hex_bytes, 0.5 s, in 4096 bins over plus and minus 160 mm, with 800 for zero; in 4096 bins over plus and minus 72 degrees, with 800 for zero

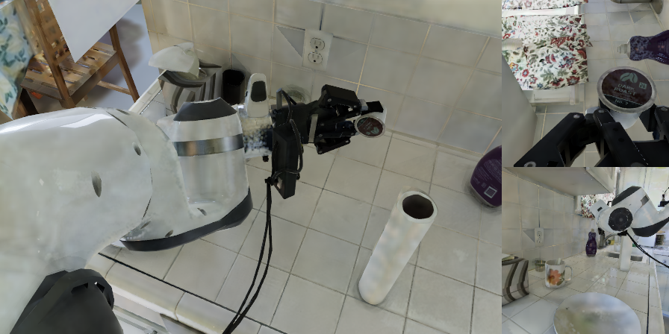R 198 476 501, 99 -2 14, 2 100 2, 33. Camera 760, 0 77 64, 100 0 0

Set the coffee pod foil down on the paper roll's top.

AFE5628BB9F388FB9AFEC
